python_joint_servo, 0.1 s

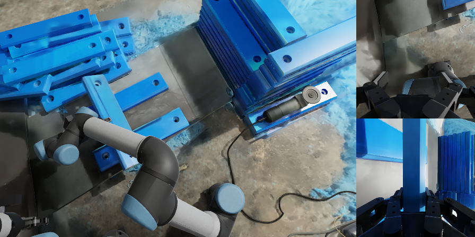R joints -139 -51 72 -76 -143 49, 515 100 160, 26 -83 -50, 2 -51 86, 31. L joints -184 -131 110 -68 -90 8, 190 393 360, -3 0 -100, -20 -98 1, 85. Camera 66 -71 1209, 30 -13 -94, -39 -92 0
right.servo_j([-2.420, -0.888, 1.250, -1.321, -2.492, 0.859])
right.gripper.move(0.031)
left.servo_j([-3.205, -2.283, 1.919, -1.179, -1.571, 0.139])
left.gripper.move(0.085)

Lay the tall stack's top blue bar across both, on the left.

right.servo_j([-2.387, -0.799, 1.213, -1.295, -2.485, 0.916])
right.gripper.move(0.000)
